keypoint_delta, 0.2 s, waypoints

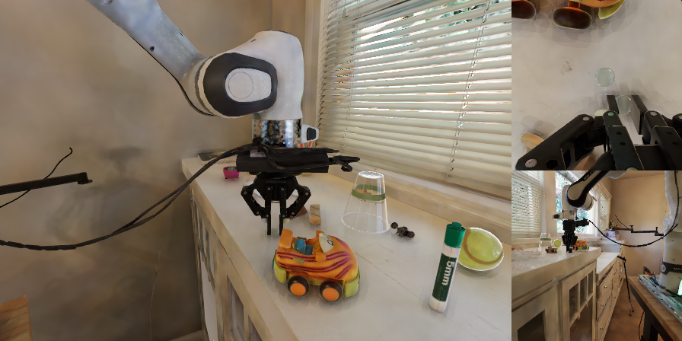R 36 249 449, 0 100 0, -100 0 7, 20. Camera 263, 0 28 96, 100 1 0

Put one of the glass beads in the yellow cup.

R500440511480500499520500497
